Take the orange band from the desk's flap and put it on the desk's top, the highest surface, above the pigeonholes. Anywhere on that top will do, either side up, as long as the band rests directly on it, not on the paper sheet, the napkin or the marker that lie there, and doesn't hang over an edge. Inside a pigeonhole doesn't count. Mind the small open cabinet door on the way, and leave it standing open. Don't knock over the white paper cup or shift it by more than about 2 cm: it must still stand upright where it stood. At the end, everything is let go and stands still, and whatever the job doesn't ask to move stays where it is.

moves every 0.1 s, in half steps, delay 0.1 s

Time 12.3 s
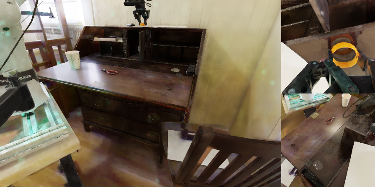C528 R506508548519595526419500558048e422452432

R504508518
R504504518
R504502516
R504500518
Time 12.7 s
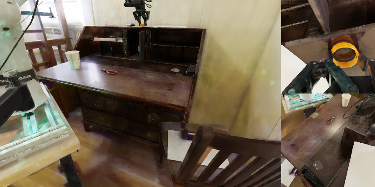C528 R506509548518595526419500558048e422452433

R504502516
R504502516
R504502512
R504500509
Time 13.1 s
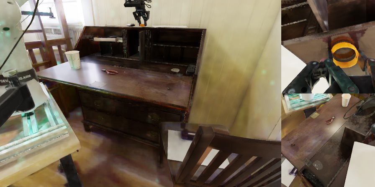C528 R506509550519595526419500558048e423453433

R504500504
hold
hold
hold
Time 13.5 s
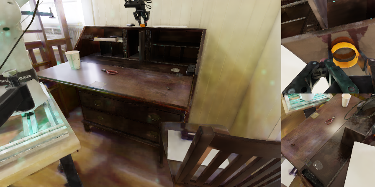C528 R506509551519594527419500558048e423455434

hold
R499500498500500500540
R499500498500500500540
R499500498500500500540
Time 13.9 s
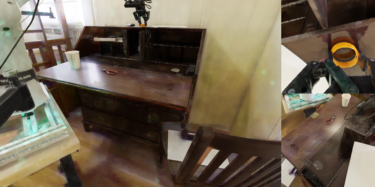C528 R506509551519594527419500558052e423455434

R498500496500500500533
R498500496500500500524
R498500496500500500515
R498502496498500501506
